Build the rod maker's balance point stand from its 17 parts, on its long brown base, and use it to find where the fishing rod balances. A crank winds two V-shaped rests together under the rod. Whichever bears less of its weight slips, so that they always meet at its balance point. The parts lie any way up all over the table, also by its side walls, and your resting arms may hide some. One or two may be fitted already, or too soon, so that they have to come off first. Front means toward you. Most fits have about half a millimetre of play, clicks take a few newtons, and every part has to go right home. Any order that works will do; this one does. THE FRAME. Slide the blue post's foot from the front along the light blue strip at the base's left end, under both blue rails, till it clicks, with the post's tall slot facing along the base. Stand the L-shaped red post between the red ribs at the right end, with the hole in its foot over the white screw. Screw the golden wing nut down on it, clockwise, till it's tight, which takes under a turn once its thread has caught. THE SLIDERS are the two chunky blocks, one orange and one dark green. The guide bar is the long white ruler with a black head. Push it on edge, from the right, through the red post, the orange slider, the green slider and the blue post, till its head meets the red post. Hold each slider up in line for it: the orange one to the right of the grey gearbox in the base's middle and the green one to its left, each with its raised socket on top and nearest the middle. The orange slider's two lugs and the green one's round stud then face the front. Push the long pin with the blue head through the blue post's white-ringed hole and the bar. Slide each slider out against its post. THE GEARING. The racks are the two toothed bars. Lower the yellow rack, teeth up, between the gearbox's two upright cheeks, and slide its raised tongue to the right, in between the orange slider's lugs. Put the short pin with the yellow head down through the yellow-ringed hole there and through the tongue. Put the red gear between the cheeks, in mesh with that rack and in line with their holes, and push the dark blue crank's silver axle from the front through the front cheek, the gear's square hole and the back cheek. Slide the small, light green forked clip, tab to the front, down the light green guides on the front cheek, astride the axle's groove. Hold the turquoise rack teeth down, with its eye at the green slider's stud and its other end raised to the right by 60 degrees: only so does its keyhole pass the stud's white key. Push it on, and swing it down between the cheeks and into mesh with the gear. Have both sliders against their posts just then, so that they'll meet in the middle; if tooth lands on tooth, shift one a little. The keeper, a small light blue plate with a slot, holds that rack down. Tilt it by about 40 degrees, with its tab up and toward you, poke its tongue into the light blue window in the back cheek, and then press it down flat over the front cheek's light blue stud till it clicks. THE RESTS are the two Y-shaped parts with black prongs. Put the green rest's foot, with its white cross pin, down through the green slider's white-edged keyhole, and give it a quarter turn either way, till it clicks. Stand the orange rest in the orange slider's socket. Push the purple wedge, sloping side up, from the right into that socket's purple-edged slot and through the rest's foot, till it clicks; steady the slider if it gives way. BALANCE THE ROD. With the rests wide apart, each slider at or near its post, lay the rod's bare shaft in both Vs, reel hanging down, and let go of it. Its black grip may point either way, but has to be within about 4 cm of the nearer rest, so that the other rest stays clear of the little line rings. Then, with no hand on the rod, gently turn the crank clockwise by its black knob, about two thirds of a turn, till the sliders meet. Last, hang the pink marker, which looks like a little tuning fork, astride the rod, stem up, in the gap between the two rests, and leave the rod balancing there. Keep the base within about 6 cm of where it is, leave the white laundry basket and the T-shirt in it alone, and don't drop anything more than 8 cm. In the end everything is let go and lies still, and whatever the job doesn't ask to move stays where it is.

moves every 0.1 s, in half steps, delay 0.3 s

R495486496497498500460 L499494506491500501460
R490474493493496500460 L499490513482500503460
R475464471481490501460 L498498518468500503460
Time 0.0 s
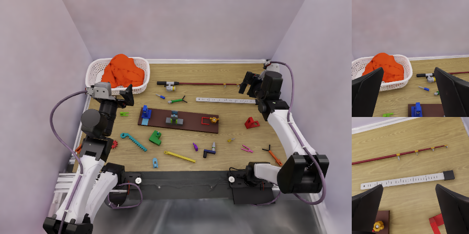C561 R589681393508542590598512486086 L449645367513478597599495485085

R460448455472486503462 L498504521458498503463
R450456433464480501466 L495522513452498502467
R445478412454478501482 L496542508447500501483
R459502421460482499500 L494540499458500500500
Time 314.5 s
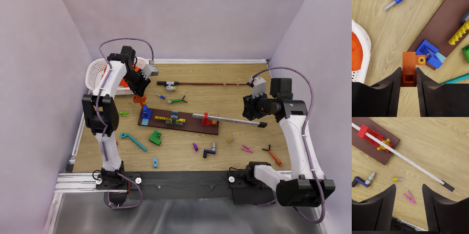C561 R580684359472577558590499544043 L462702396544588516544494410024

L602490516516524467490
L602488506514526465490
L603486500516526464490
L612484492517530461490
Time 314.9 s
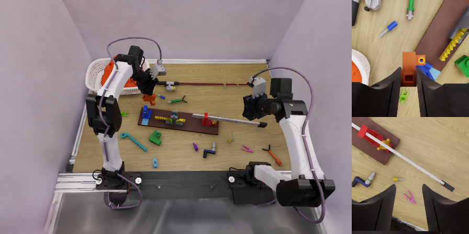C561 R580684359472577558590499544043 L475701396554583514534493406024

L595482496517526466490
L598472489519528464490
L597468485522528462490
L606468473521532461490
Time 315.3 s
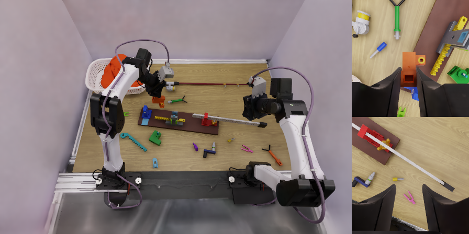C561 R580684359472577558590499544043 L486702392563578508524490403024

L593470478519528464490
L593474475519530462490
L588482469519530462490
L589488459518532460490
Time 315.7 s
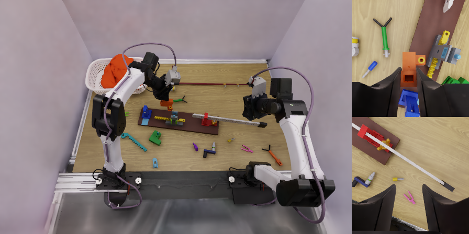C561 R580684359472577558590499544043 L496701387570572503513491401024

L583482468519530464490
L575484474519528464490
L564492472514526468490
L554498472511522470490
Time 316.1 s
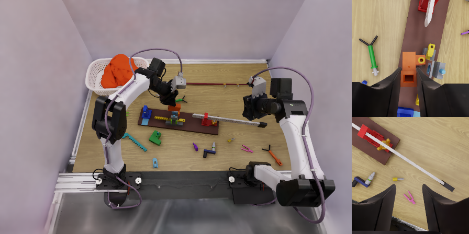C561 R580684359472577558590499544043 L504703381575566498503493400024

L549494480514520471490
L543496484513518474490
L536494489513516476490
L531500492510514480490
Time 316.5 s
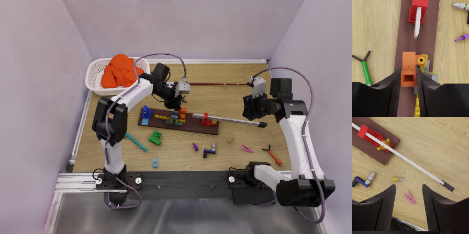C561 R580684359472577558590499544043 L509705377579561493496494400024

L527504493510512483490
L526510491510512483490
L524514493508512484490
L521516492508510487490
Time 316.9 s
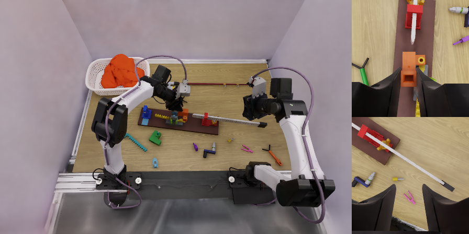C561 R580684359472577558590499544043 L511705375581558492493496400024

L518514494506510488490
L517512496507508490490
L515510497506508491490
L513510498506508491490
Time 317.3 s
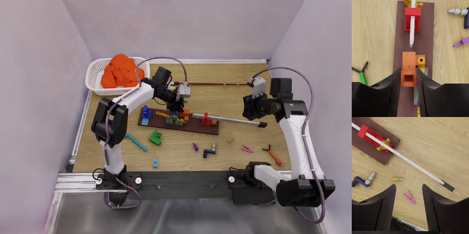C561 R580684359472577558590499544043 L513706375582556491491498400024

L513508498506508491490
L513508498506508491490
L513506498504506492490
L513502501504504492490
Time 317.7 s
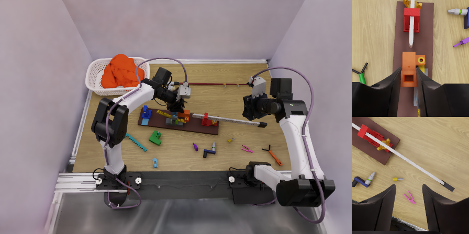C561 R580684359472577558590499544043 L513707374582556491490498400024

L511498502503504493490
L508496504503502493490
L505496504
L505498504
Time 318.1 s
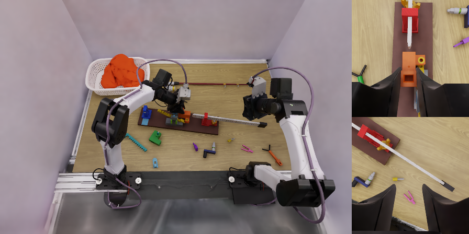C561 R580684359472577558590499544043 L514708374583555490489500401024

hold
hold
hold
hold
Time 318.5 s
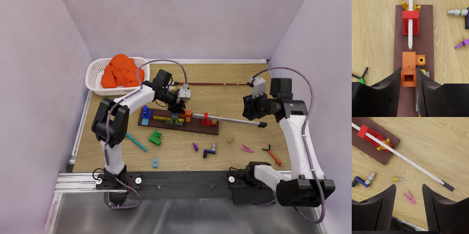C561 R580684359472577558590499544043 L514707374584553490488501401024

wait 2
L503502498496500501490
L509502496494502502490
L511502495494502502490
L508496497
L506492498
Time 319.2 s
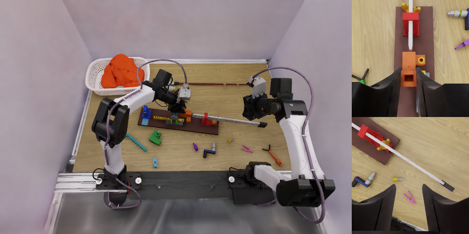C561 R580684359472577558590499544043 L515708374584553490487501401024

L504490499
L503490500
L503490500
L503492500
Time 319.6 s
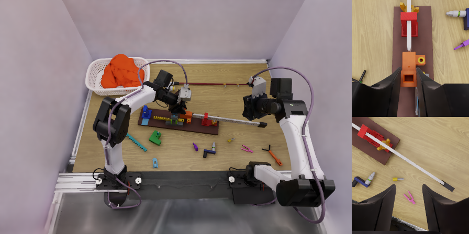C561 R580684359472577558590499544043 L515709374584552488486500401024

L503494500
hold
hold
hold
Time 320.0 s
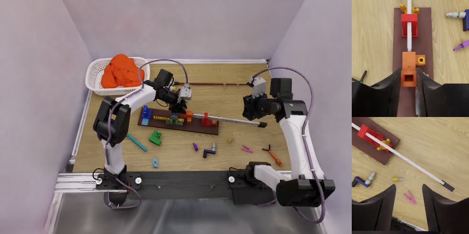C561 R580684359472577558590499544043 L516707374584552488486499401024

hold
hold
hold
L503500500
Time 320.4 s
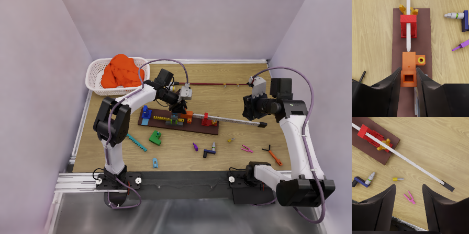C561 R580684359472577558590499544043 L516707373584553488486498401024

L507500500
L510500500
L513500501
L514498502503500498490
L518498502
L516498501
L513498501
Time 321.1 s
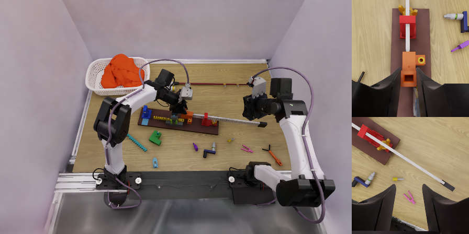C561 R580684359472577558590499544043 L517707373584553487487497401024

L508498501
L506498501
L506498501
L506498501
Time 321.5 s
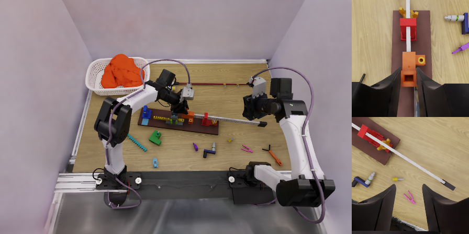C561 R580684359472577558590499544043 L518707373584553488487498401024

L506500501
L506500501
L504500502
L503498500
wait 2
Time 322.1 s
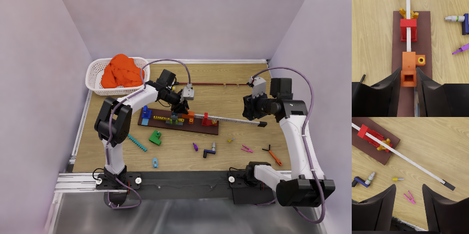C561 R580684359472577558590499544043 L518708373584553488486499401024

hold
L504498499
L509498499
L516498498
L520498498
L525498497
L528498497
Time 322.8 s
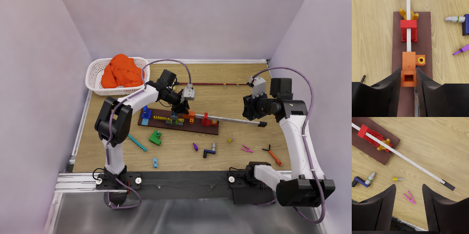C561 R580684359472577558590499544043 L519708373584553488486499401024

L529498499
L530498498
L529498499
L528498497
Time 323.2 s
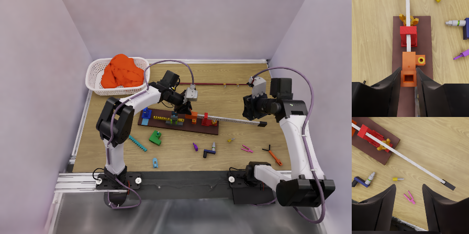C561 R580684359472577558590499544043 L523708372585552488486500401024

L523496498
L522496499
L522496499
L519498499
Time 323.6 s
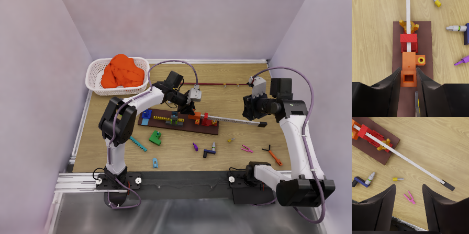C561 R580684359472577558590499544043 L527708372584552488486500401024

L519498499
L514498500498498501490
L510498500
L506498501
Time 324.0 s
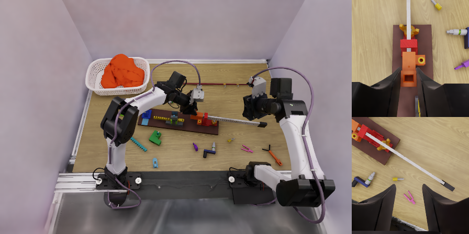C561 R580684359472577558590499544043 L530708372584552488486500401024

L504498502
hold
hold
hold
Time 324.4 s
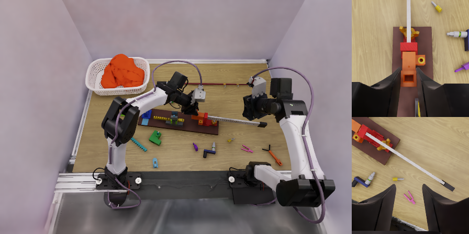C561 R580684359472577558590499544043 L530708372584552488487499401024

hold
hold
L498498501501500502518
L498498501501500502518
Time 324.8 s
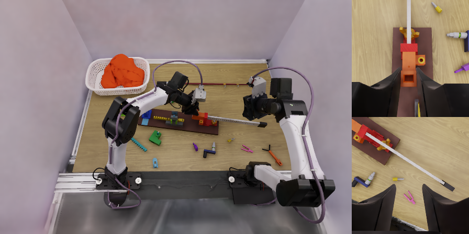C561 R580684359472577558590499544043 L531708372584552488487499401024

L498498501500500500517
L494506499
L490512497
L492512496
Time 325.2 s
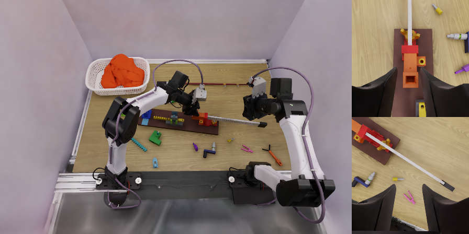C561 R580684359472577558590499544043 L532706372585552488486500401040

L492512496
L483502497
L476490497
L466474497
L458456500
L452444488501502512500
L452430470505504521500
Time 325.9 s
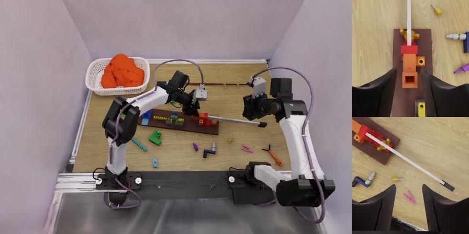C561 R580684359472577558590499544043 L531707371584553487487497401040

L462444446506508533500
L461472432507508544500
L462506419507510554500
L458528417507510559500
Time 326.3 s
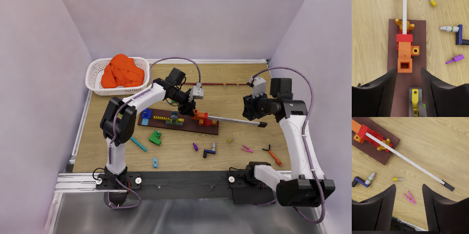C561 R580684359472577558590499544043 L524702369579559486488493401040

L449532426511510561500
L443526437516510557500
L438524444521512557500
L435522446522514555500
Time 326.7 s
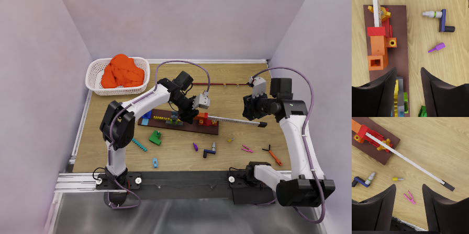C561 R580684359472577558590499544043 L522705357564574480483488402040

L428524448523516557500
L422528450523518557500
L418526458523520557500
L417524463525522556500
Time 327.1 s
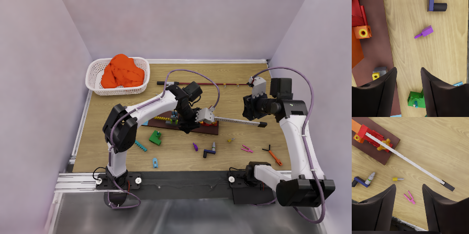C561 R580684359472577558590499544043 L517710346539590481479489403040

L416518472528524554500
L414518475530526552500
L410518483532526551500
L410516491533528550500
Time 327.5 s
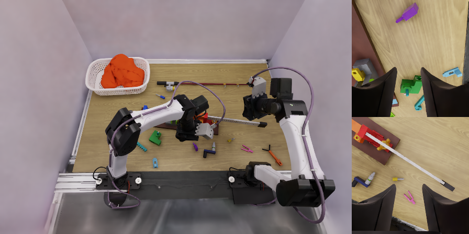C561 R580684359472577558590499544043 L510715339517597486472491404040

L416516503531526544500
L425514512528524536500
L436508516524520527500
L450504519522516521500
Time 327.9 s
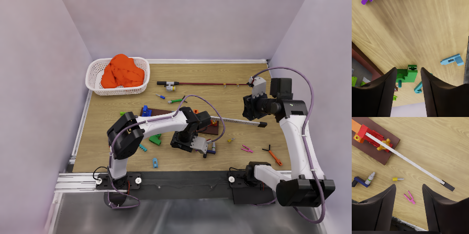C561 R580684359472577558590499544043 L499722334491600497462494408040

L466498517519514513500
L476496517516512508500
L477498516512512506500
L477498516512510506500
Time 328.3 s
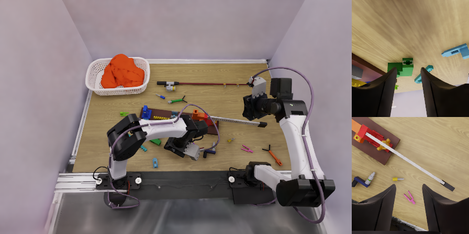C561 R580684359472577558590499544043 L492725334479598504457494410040

L476500515509510506500
L474500516509508506500
L477498516509508506500
L482492516510508503500
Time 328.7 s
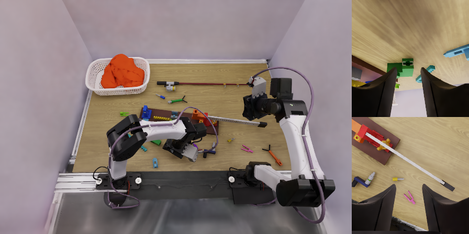C561 R580684359472577558590499544043 L490727334478597506455495411040

L486488515510508503500
L486486512508506504500
L486486512508506504500
L485486510508506504500
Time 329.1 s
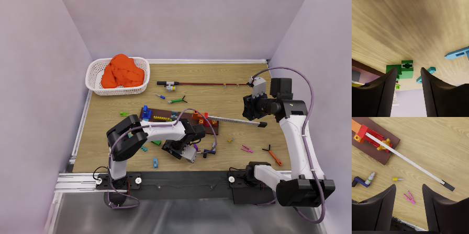C561 R580684359472577558590499544043 L489728334478597507454496411040

L485488510506504505500
L487492506503504505500
L492496503
L493500500
